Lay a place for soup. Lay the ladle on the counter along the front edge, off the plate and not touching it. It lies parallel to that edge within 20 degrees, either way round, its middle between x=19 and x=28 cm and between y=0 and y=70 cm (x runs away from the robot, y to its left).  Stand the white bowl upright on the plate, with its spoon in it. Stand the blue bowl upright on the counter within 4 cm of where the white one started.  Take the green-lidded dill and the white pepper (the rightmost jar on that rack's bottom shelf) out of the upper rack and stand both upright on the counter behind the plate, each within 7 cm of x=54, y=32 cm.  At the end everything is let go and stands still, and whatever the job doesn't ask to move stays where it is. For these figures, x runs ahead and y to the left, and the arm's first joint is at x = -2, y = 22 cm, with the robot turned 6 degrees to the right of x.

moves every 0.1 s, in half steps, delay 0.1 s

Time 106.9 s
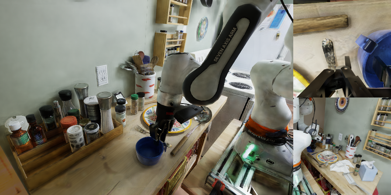C526 R520604357490599487431484429040e600453363

R492508498
R493504497
R493502497
R493500497
R497502499
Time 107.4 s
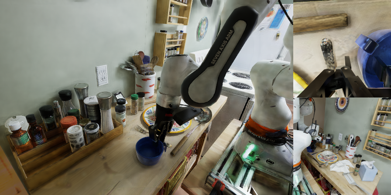C526 R519605357490599487431484429040e599454363

hold
R504502502
R505500504
R504500502
R504498502
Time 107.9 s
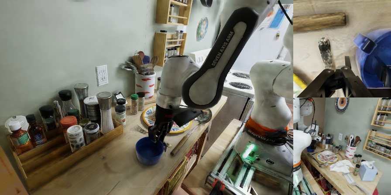C526 R518605357489599488432484429040e598454363

hold
hold
hold
hold
R502496499500498500460
R502496499500498500460
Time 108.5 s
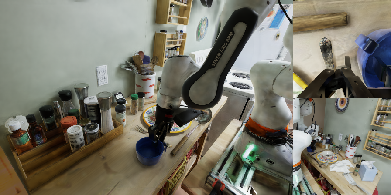C526 R519605357489599488431484429038e598454363

R502496499500498500464
R502498499500500500474
R502498499500500500485
R502498499500500500493
R500498500500500500494
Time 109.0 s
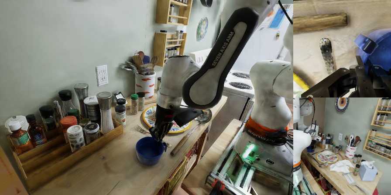C526 R519605357488599488432484429007e599454363

R500498500500500500494
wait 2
R491470497
R482442490
R457444478
R433454467
R415474462
R407494456
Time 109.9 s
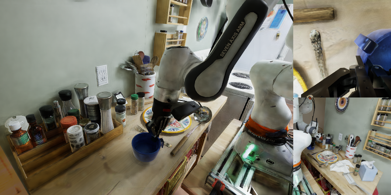C526 R512596354486598488433482428007e602453363

R402510452499504496494
R398522450500504493494
R421526463500504493494
R419528464500504493494
R415526462500504493494
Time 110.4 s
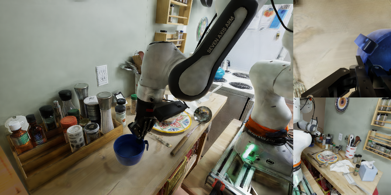C526 R499595347486598488434482428007e595455361

R409522457500504493494
R423522462501504494494
R429530465501504494494
R440538470501504494494
R445540474498504494494
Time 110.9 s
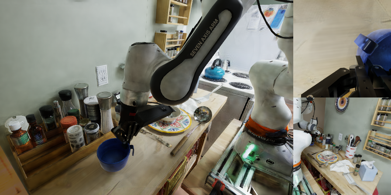C526 R487595342486598488434482427007e586459358

R450538475498504494494
R457536478498504494494
R466536481498506494494
R476536485498506494494
R484538487498506494494
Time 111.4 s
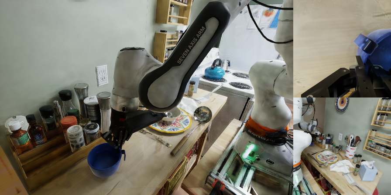C526 R481599340486598489434482427007e580463356

R487538487498506494494
R487538487498506497494
R487536487498504497494
R485530488498504497494
R486524490496506498494
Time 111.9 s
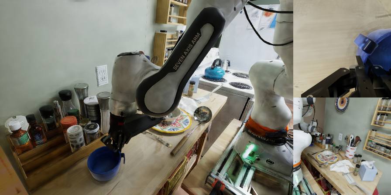C526 R481602339488599489434484427007e577464356

R485520491497506499494
R486520490497506499494
R486518490497506499494
R487518492
R489514495
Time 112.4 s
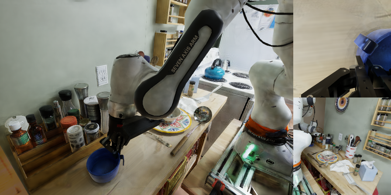C526 R479604338488599489433484428007e576465355

R493508500
R497502502
hold
R504500499
R504500499
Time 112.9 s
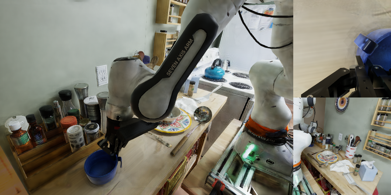C526 R478605338488599488432483429007e574467355

R504500499
R504500499
R504500499
R504500499
R504500499
R504500499
R504498499500500500534
R504498499500500500534
R504498499500500500531
R504498502500500500521
R504466507500500500511
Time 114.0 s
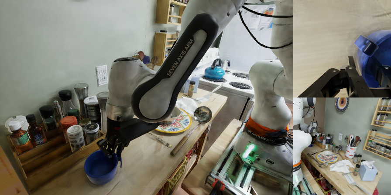C526 R479606338488599488432483429039e575466355

R507434510
R509390511502500496540
R513356513506500494540
R514334510511498491540
R512324507512498490535
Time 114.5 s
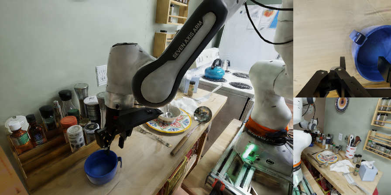C526 R478593338489599488431484429059e581462357

R511372505509500492525
R506426506507500496515
R504474509505500497506
R502500511507500496500
R502506511507500496500
